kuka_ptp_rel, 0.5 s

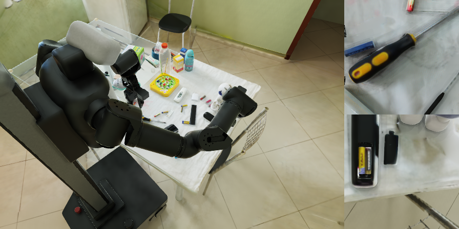R joints -58 -40 40 -66 -78 79 -22, 573 -329 106, 31 6 -95, 12 -99 -2, 46. L joints 117 138 98 -130 58 89 -6, 281 108 65, 0 -11 -99, -100 -4 1, 42. Camera -128 -625 1090, 42 44 -80, 73 -68 1

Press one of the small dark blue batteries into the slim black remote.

R: GRIP(47.3)
L: PTP_REL {A1 3.04, A2 -0.86, A3 3.34, A4 3.26, A5 27.39, A6 -0.24, A7 28.82}
L: GRIP(0.0)
